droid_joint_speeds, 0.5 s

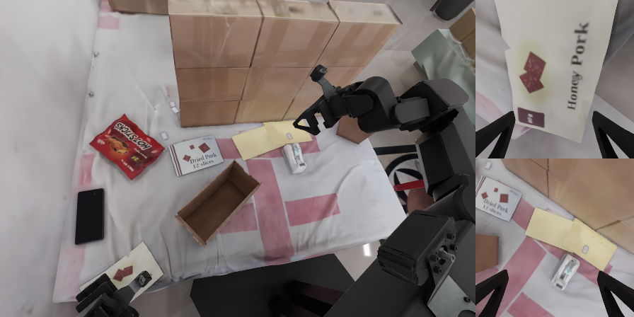R joints -73 56 70 -137 -63 -66 89, 481 -222 272, 46 9 -88, 20 -98 0, 99. L joints 54 -86 -92 111 26 -28 -36, 379 428 40, 26 3 -96, -95 -15 -27, 84. Torso joints 220. Base. Camera 338 208 711, 27 -37 -89, -56 -81 17

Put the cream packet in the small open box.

[0.00, 0.00, 0.00, 0.00, 0.00, 0.00, 0.00, 0.01, -0.36, -0.19, -0.39, 0.32, -0.85, 1.21, 0.12, 0.15, 0.000, 0.000, 0.000, 0.000]
